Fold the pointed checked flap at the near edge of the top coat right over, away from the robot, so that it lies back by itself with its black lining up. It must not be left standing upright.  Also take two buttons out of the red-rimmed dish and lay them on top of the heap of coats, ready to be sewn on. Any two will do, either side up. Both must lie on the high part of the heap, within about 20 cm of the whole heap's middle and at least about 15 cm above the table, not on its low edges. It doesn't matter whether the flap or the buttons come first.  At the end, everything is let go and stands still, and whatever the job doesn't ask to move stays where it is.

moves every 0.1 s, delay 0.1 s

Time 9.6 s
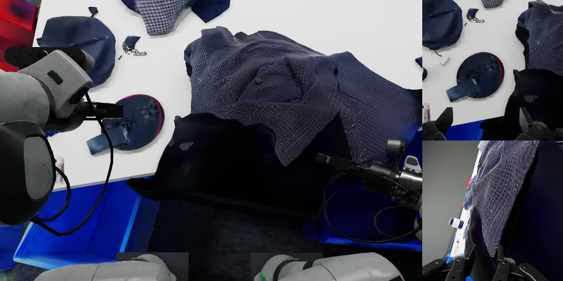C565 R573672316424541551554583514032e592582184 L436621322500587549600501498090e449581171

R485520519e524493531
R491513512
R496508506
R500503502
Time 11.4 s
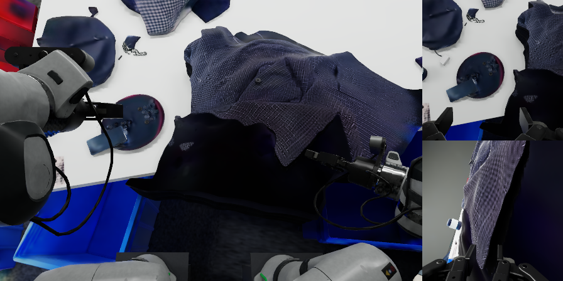C565 R570677320424541550554583514032e599580192 L436621322500587549600501498090e449581171

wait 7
R496502501
R493505502
R494505502
R496505503
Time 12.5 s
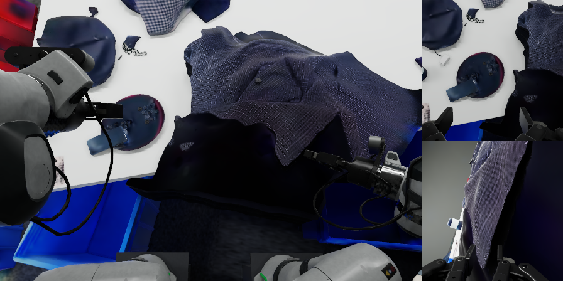C565 R568678320424541550554583514032e599580192 L436621322500587549600501498090e449581171

R495504505
R493504507
R489503508
R487502509
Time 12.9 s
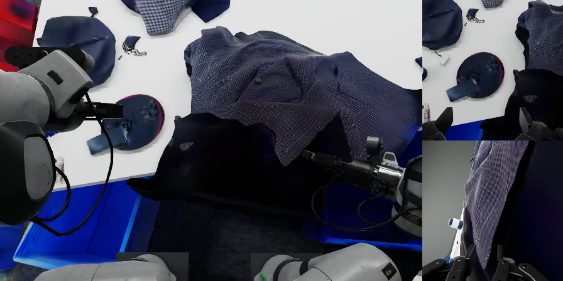C565 R567678320424541550553584513032e599580193 L436621322500587549600501498090e449581171

R486500510
R486499511
R489495510498502501500
R490492509496503503500
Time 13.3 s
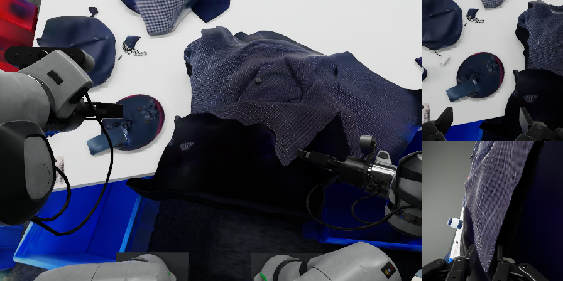C565 R563678321424541549554583513032e599579193 L436621322500587549600501498090e449581171

R493486508491505506500
R494481506487507508500e486488501
R496475505482509510500e478483500
R496472502478510511500
